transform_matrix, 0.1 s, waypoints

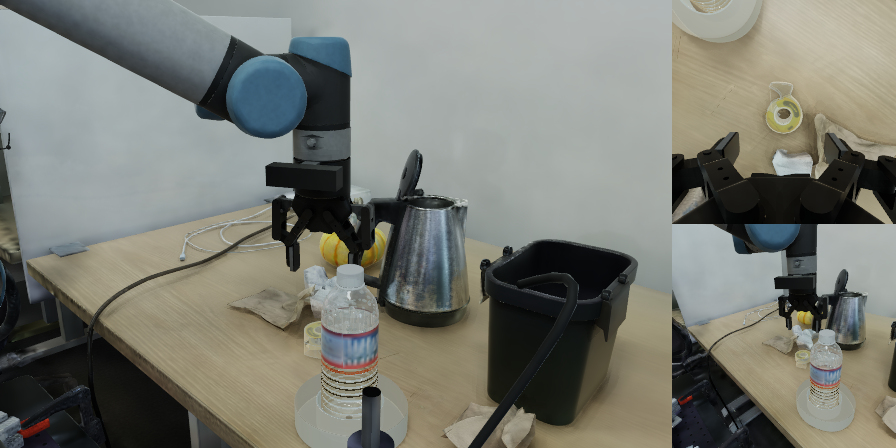R 469 -97 116, 0 0 -100, -44 90 0, 76. Camera -51 -628 416, 68 67 -30, 70 -72 0
matrix: -0.898 -0.439 0.004 0.469 -0.439 0.898 -0.002 -0.097 -0.003 -0.003 -1.000 0.116; gripper: 0.076

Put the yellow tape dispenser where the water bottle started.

matrix: -0.894 -0.447 -0.004 0.468 -0.447 0.894 0.003 -0.096 0.002 0.004 -1.000 0.065
